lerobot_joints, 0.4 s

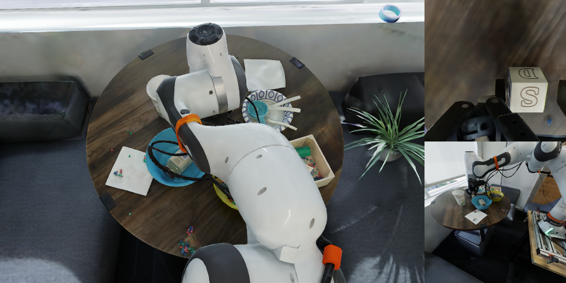R joints -26 51 40 -73 -36 118 35, 766 0 27, 8 -2 -100, 32 95 1, 50. Camera 275 -13 796, 46 1 -89, 1 -100 0
{"j1.pos": -26.3, "j2.pos": 51.2, "j3.pos": 39.8, "j4.pos": -73.2, "j5.pos": -36.4, "j6.pos": 118.3, "j7.pos": 35.2, "grip.pos": 57}

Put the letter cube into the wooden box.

{"j1.pos": -26.5, "j2.pos": 50.6, "j3.pos": 39.7, "j4.pos": -73.9, "j5.pos": -36.3, "j6.pos": 118.5, "j7.pos": 35.4, "grip.pos": 57}
